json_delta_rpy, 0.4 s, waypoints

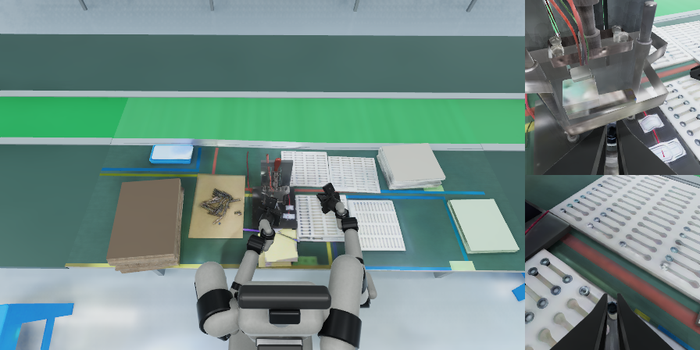R 554 -223 32, 70 51 -50, 59 -81 1, 8. L 466 -4 113, 88 -32 -36, -34 -94 -1, 8. Camera -93 40 1238, 53 1 -85, 1 -100 0

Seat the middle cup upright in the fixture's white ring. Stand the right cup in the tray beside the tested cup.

{"right": {"position": {"x": -0.6, "y": -1.7, "z": -3.2}, "rotation": {"roll": -0.2, "pitch": 0.2, "yaw": -0.5}, "grip": 0.04}, "left": {"position": {"x": 2.7, "y": -1.8, "z": -7.4}, "rotation": {"roll": -0.5, "pitch": -0.4, "yaw": 0.2}, "grip": 0.04}}
